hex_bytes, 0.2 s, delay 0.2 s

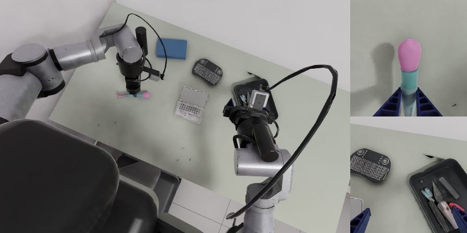R 244 676 162, 13 66 74, 99 -1 -17, 93. L -178 842 240, -2 93 -36, 6 -35 -93, 18. Camera 885, 0 99 16, 100 0 0

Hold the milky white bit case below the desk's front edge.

7696C58507DE6B98504697E98237FE8648356B2FFF
